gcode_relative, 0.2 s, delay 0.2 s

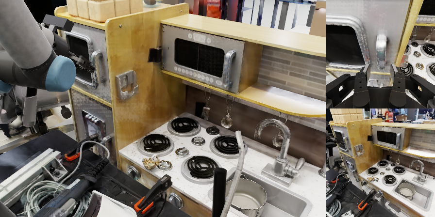R 435 282 326, 76 9 -65, 11 -99 0, 38. Camera -23 -475 656, 63 60 -49, 69 -73 0

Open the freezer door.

G91 G1 X10.8 Y0.6 Z-8.2 A0.0 B0.0 C0.0 S29.9
